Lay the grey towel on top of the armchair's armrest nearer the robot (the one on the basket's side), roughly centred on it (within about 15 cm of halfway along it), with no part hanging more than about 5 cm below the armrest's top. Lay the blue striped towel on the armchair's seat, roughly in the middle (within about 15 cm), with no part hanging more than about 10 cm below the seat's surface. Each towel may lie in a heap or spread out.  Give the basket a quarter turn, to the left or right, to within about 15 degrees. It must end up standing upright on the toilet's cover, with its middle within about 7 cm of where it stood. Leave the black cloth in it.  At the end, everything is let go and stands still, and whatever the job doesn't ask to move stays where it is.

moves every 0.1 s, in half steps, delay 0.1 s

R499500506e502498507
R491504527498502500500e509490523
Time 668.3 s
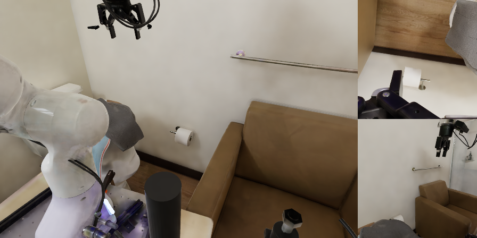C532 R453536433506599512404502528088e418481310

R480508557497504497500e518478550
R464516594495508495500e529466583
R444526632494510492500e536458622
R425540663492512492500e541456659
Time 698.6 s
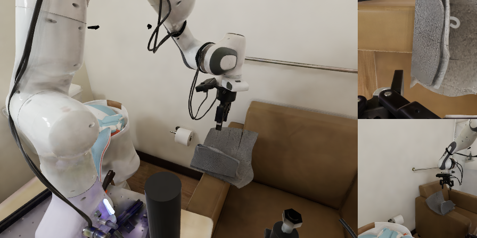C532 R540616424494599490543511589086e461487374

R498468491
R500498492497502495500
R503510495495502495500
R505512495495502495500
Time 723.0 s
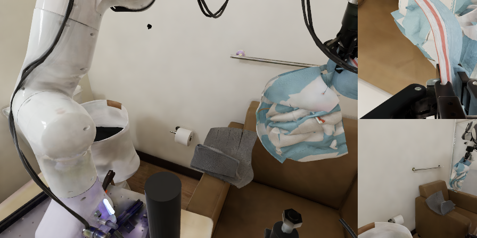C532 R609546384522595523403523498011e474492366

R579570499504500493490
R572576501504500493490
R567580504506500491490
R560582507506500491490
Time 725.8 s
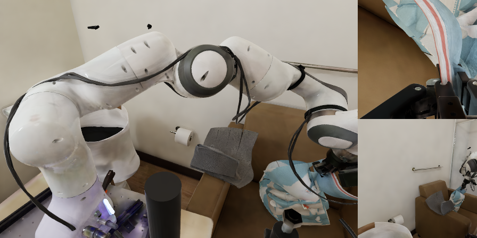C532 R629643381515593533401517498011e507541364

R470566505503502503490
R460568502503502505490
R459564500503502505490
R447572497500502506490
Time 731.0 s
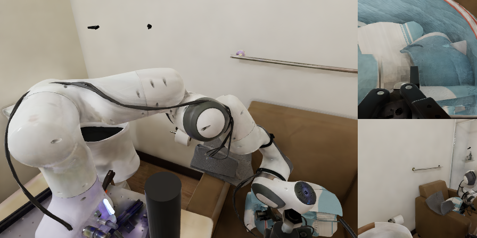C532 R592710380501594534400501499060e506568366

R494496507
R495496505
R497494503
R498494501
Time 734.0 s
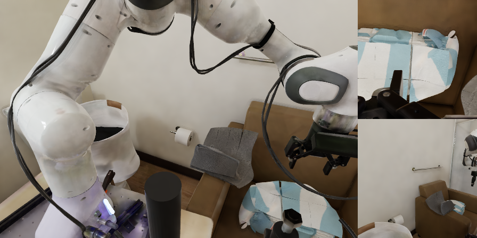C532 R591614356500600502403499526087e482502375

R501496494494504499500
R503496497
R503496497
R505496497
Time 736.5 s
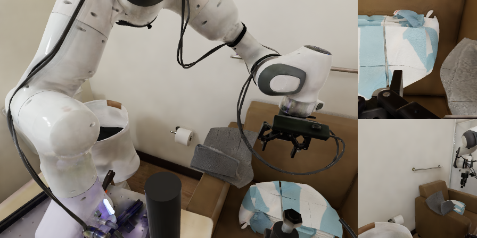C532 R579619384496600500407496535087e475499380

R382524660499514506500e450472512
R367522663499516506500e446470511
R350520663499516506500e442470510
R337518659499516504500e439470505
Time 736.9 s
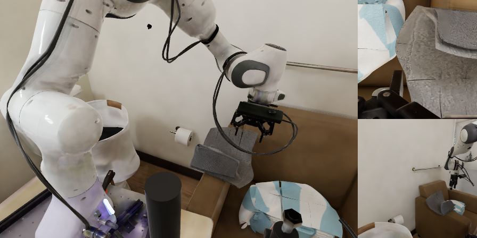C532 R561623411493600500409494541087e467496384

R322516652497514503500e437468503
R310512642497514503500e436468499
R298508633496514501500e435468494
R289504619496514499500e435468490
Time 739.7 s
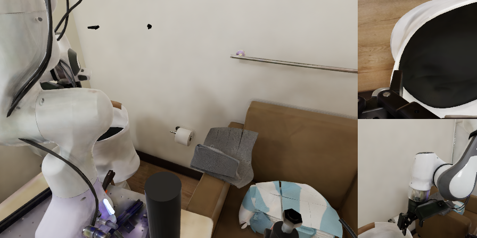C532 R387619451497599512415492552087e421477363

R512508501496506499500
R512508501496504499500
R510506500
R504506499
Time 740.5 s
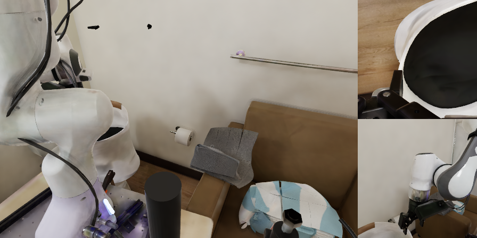C532 R389620450498599511416493554087e421477363

R497500505
R499498506
R499498506
hold
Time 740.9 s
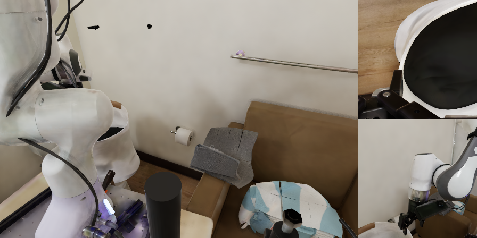C532 R389620451498599510416493554087e421477364

hold
hold
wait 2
R499528496
R498554491
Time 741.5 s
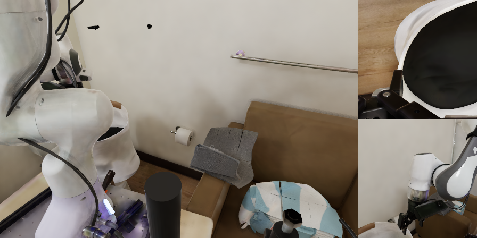C532 R389620451498599510416493554087e421477365

R499582489
R496598491
R498594491
R498596491
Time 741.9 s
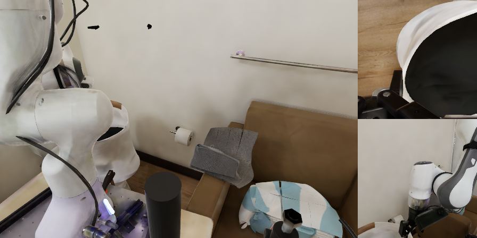C532 R388630449499600509415495553087e420480372

R496596493
R491584496
R488584499503502503492
R487584503503502503492
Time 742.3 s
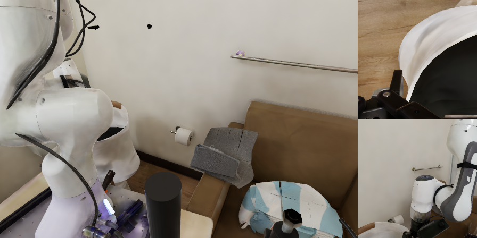C532 R389643447499600508416495553086e417486383

R490562506503502503494
R492560506503502503492
R494552509506502501492
R496550509506502501492
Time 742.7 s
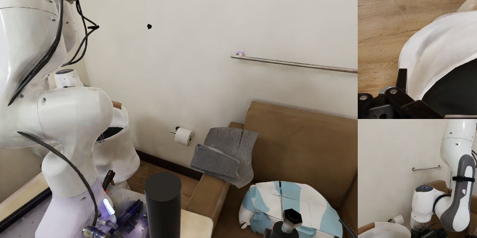C532 R388653446498600507416494554075e414492391

R494538507
R494532507506500501490
R496526509506500501490
R499524506506500501492
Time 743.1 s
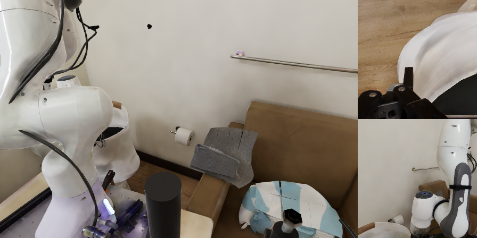C532 R388659447498600508416494554065e411497396

R500526500
R499526498
R499526498
R497526495
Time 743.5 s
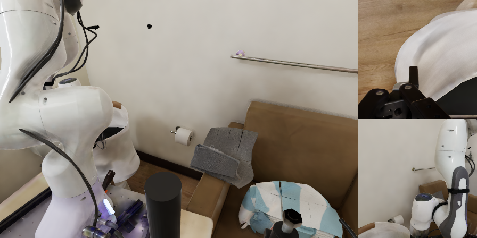C532 R388662448497600509416493554061e409499398

R498522493
R498516493502500499460
R498512491502500499460
R500510490502500499460
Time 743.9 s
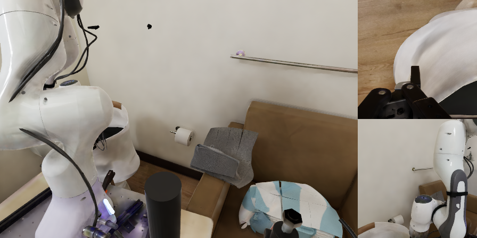C532 R387664449497599510416492554053e408501399

R506512483500500498464
R511514480499498498473
R509514480499496498473
R509514480499496498474
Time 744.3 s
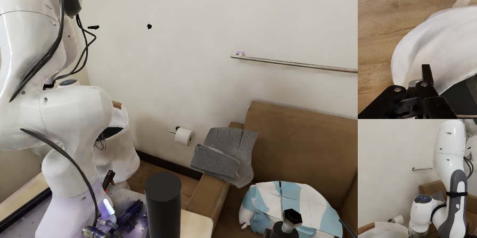C532 R387663450497599511418491556038e408501399

R509514480
R509514480499494498490
R509514480499494498490
R509514480499494498490
R509514480499494498490
R509514480499494498490
R509514480499494498490
R509514480499494498490
R509514480499494498490
R509514480499494498490
R509514480499494498490
R509514480499494498490
R520504495498486500490
R531496508500478500490
R550492514500466500490
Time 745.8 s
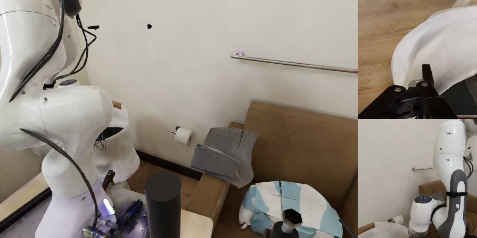C532 R387663450497599510417491556038e409501400

R565490520500456500490
R568490525500450500490
R563490528500446500490
R556492532502446499490
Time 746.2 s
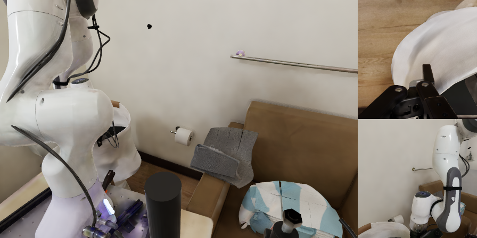C532 R397663453495599509410491543037e419501402

R548492532502444499490
R541494535502442499490
R537496534502442500490
R536498536500440500490
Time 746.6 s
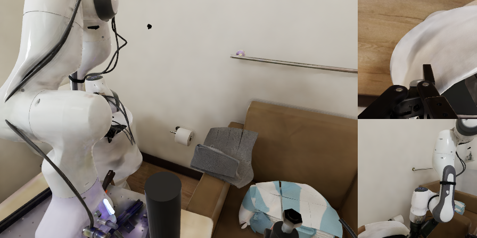C532 R407662459493599508403491524036e432502404

R536500538500440500490
R533500541500440500490
R529502542502440500490
R524502545502440500490
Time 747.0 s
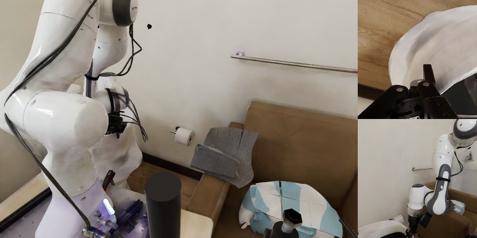C532 R415662466491599507400491503035e445505404

R523504547500440500490
R520504550500440498514
R518506554500440498500
R513506555500438498500
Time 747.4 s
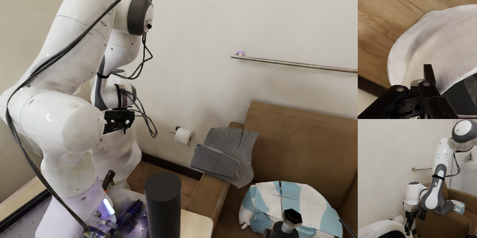C532 R422661474490599505402491480038e454509404

R509504564502444500493
R504502573501448502485
R501504581503450505487
R488508588504448507500
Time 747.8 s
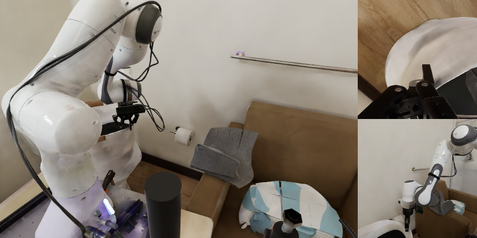C532 R427661482491600500410492457036e460513405

R484510582503444505500
R480510580503444505500
R479510577501444504500
R476510554501456504500
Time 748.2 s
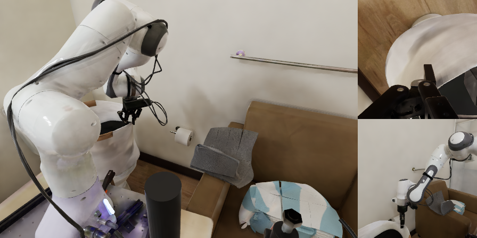C532 R429661494490599499420492440034e464521408

R474512547501458502500
R473512543501460502500
R469512540501460502500
R469512534500464500500
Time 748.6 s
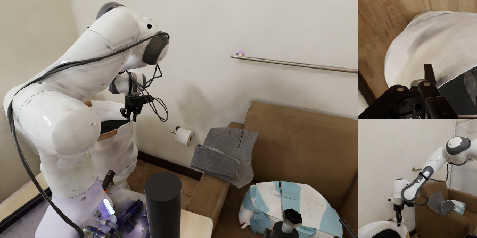C532 R430661502489599498430491430034e464527410

R469512527500466500500
R468512523500468500500
R468512521500470500500
R467512518500470500500
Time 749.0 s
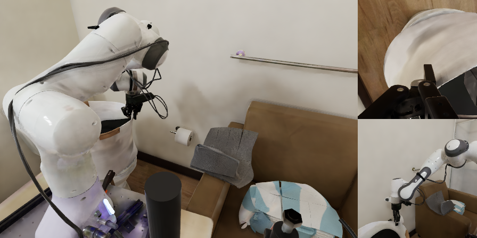C532 R430661506489599497436491424034e464531412

R467512518500470500500
R467514518500470500500
R468514513500474500500
R468514506500476500500
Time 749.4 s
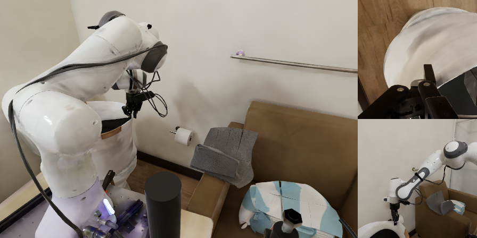C532 R429661509489599497440491421034e463533413

R469514501500480500500
R467514498500480500500
R468514496500482500500
R468514496500482500500
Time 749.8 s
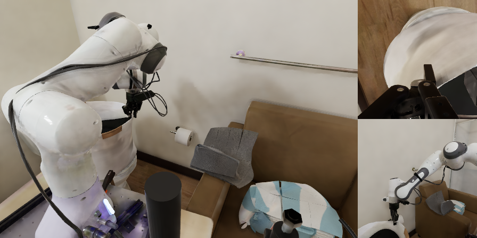C532 R429661510489599497442491419035e462534414

R471514493500484500500
R476514488500488500500
R481516485498490501500
R483518484498492501500
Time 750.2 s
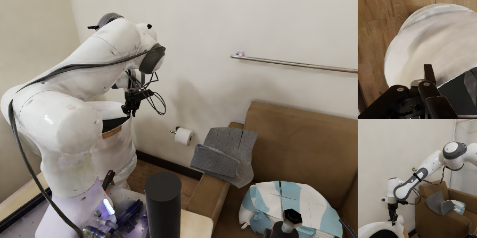C532 R427660512489599497445492417035e461534414

R483516484498492501500
R483516492498484501500
R481514501498478501500
R480512507498472501500
R482512508498472501500
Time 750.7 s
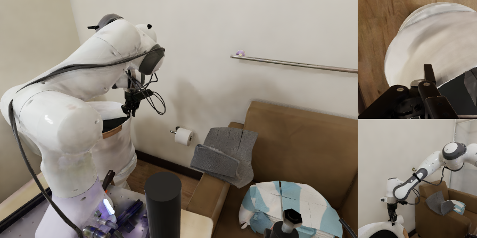C532 R427660513489599497448492415035e460535415

R486510505496472499500
R491508504496474499500
R493508504496474499500
R494508507496474499500
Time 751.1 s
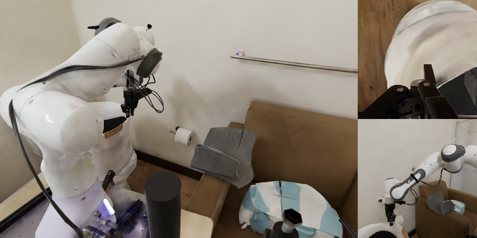C532 R425660516490599496455492411035e458538417

R495508503498478500500
R499508498498482500500
R500508494498488501500
R500508492498490500500
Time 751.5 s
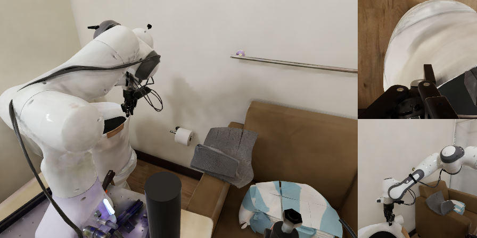C532 R424660517490599496461492408035e457540417

R500508492498490500500
R500508490498490500500
R502508490498492500500
R502508490498494500500
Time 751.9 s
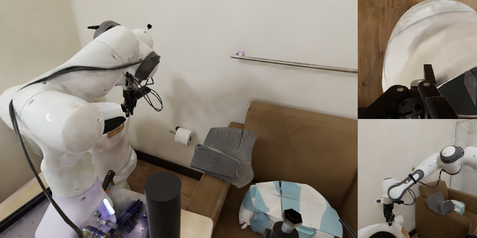C532 R423660518490599495463492408035e457540418

R504506491498494500500
R504506491
R505508489
R505508489
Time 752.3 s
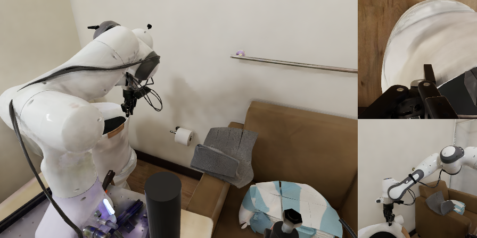C532 R423660518490599495464492407035e457540418

R505506489
R505506489
R505506489
R505508489
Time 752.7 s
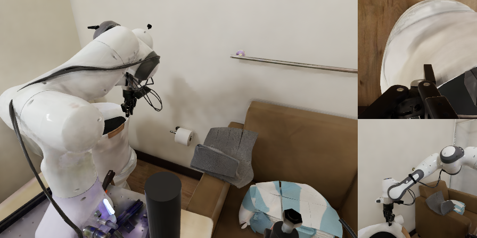C532 R423660518490599495465492407035e457540418

R505508489496498499540
R505508489496498499540
R504506491498500500540
R504500501500508500540
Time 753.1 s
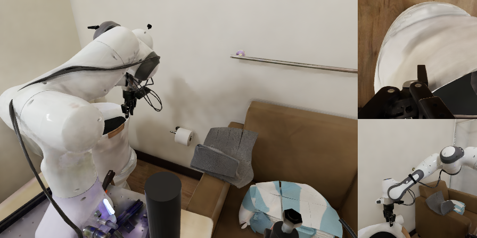C532 R424662516490599493469490406051e457541418

R503494505502510500531
R498492508502508500522
R498492508502508500512
R498492508502508500500
